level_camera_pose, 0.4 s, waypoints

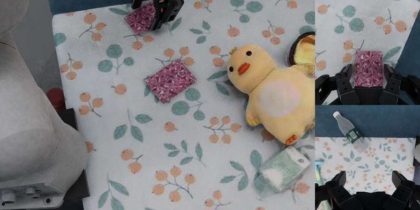R 229 452 -204, 1 100 1, -98 1 -22, 85. L -31 749 529, -32 92 -23, -59 0 81, 60. Camera 769, -1 92 39, 100 1 0
R557613199501600501402501478085 L492687382468592477441500581060

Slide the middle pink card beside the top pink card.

L492687382468592477441500581065
